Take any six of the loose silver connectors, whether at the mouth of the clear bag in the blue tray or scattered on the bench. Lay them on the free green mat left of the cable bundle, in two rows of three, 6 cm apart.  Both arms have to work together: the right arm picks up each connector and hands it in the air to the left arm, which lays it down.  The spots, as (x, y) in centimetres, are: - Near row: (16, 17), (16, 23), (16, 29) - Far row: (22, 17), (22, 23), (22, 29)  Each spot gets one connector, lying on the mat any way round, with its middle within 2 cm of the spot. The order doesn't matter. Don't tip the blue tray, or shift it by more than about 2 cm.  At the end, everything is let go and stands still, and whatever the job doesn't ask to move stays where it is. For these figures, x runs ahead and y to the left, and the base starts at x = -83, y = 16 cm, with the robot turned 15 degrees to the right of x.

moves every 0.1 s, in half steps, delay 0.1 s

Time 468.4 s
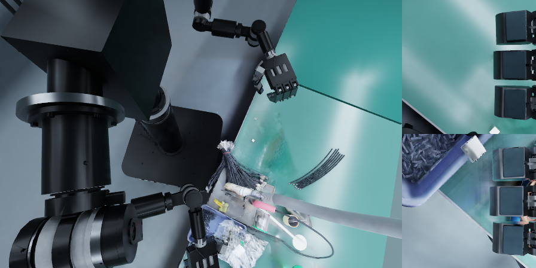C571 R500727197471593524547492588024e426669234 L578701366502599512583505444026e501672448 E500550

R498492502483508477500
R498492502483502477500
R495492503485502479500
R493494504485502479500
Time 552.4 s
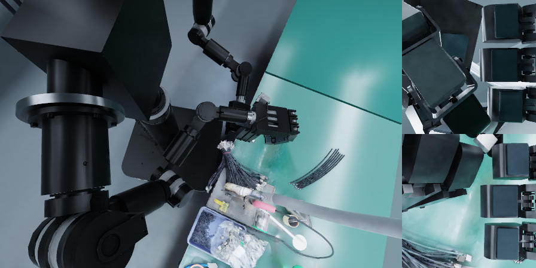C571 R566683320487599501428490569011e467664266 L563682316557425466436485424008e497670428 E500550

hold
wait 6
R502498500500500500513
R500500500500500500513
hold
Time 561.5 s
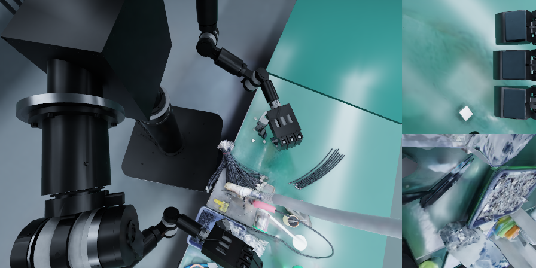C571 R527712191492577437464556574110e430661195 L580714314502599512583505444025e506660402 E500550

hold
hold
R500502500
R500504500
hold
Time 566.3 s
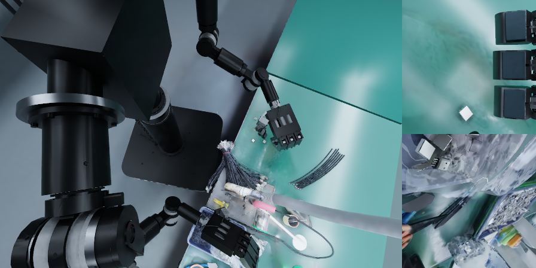C571 R527717201492577437465557574110e432666204 L580714314502599512583505444025e506660402 E500550

R497502505
hold
hold
R500500500
hold
R500500500
R500500502
R500498500
R500500500
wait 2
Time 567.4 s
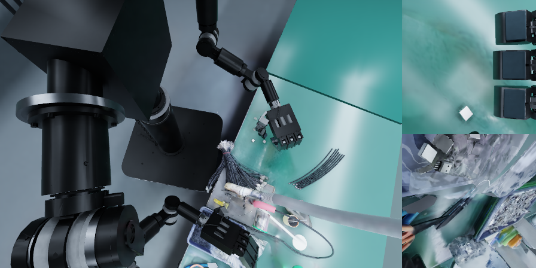C571 R527717202492577437465557574110e432666205 L580714314502599512583505444025e506660402 E500550

R500496500
hold
hold
hold
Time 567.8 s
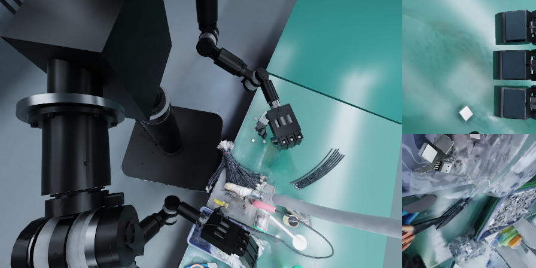C571 R527717202492577437465557574110e432666205 L580714314502599512583505444025e506660402 E500550

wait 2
R500494500
R500488500
R493482504510508498492
R487476505519516494492
R477478509531524492481
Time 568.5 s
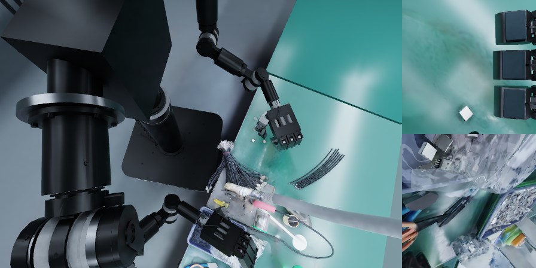C571 R526714202491581442468553579101e431666205 L580714314502599512583505444025e506660402 E500550

R472482512539530492479
R477494519541534491483
R488504523541534490479
R500518531541532490482
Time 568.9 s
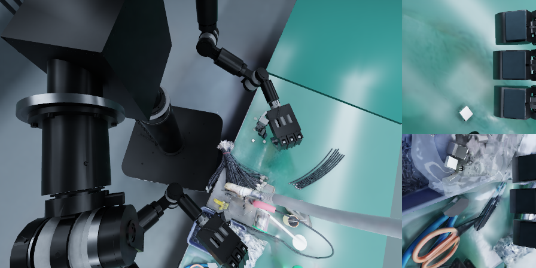C571 R521712205486594470491529595058e429668212 L580714314502599512583505444025e506660402 E500550

R510528531541534490480
R510526527533526493493
R506518519523518495490
R504508509512510498500
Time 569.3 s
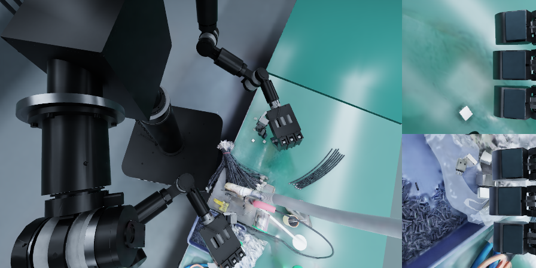C571 R522717211489599499513503599027e433671223 L580714314502599512583505444025e506660402 E500550

hold
hold
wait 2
R497496495
R496494489
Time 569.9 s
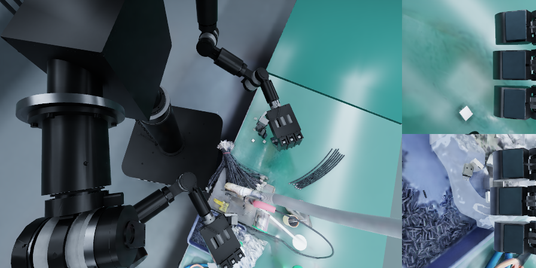C571 R523717212490599503516499599028e433671224 L580714314502599512583505444025e506660402 E500550

R493492477
R489488466
R492490471
R494492481
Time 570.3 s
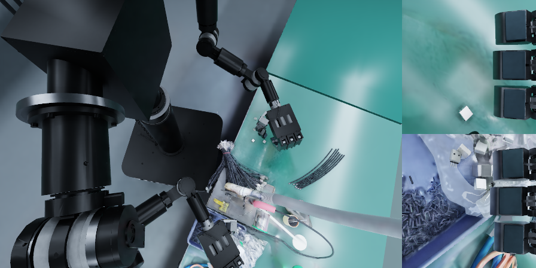C571 R521715206490599502516499599028e431670220 L580714314502599512583505444025e506660402 E500550

R498496490
hold
hold
hold
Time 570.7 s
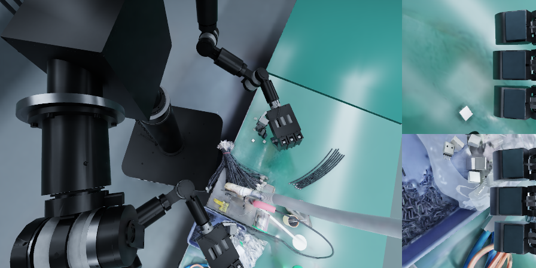C571 R521715205490599502516499599028e431670219 L580714314502599512583505444025e506660402 E500550

R498502498488500500500
R497506496478502503500
R499512494464504505500
R498516490452506506500
R499520494464506505500
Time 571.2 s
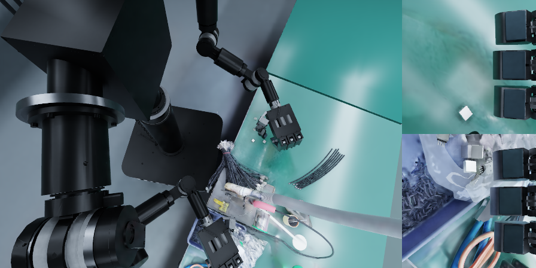C571 R519718203485596477519526595028e435671224 L580714314502599512583505444025e506660402 E500550

R502522498480502502500
R500520500492500502500
R500516500
R500508500
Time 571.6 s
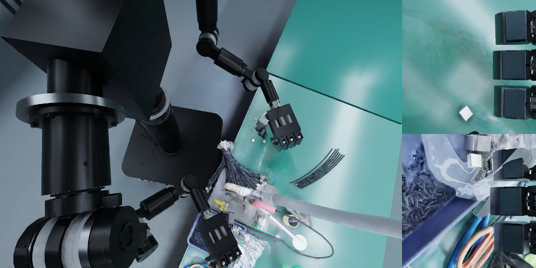C571 R519722202484594469519534592028e440672230 L580714314502599512583505444025e506660402 E500550

hold
hold
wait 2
R502502502500502498500
R502502500
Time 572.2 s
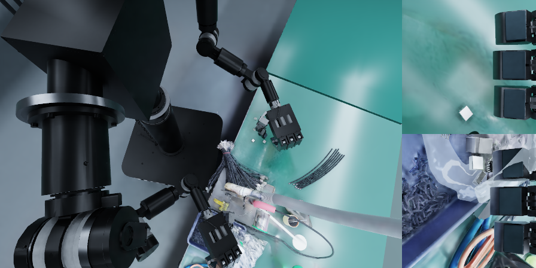C571 R520722202484594469519534592028e441672230 L580714314502599512583505444025e506660402 E500550

R500502500
R500504500
hold
R500502500
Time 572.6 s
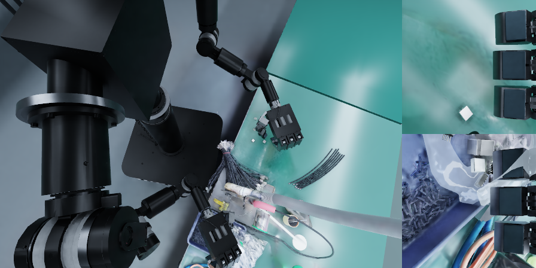C571 R520723202484594469520534592028e441673231 L580714314502599512583505444025e506660402 E500550

hold
hold
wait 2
R501500504
R502500508500496500500
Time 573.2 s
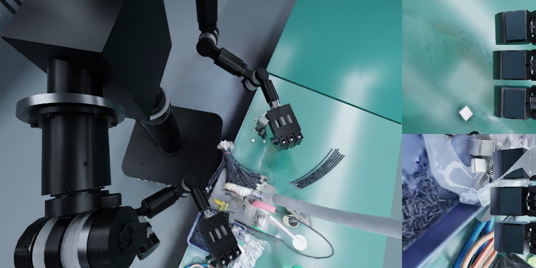C571 R520723203484594469520534592027e441673231 L580714314502599512583505444025e506660402 E500550

R502500508
R502500508500496500500
R502504508500490500500
R504504507500486500500
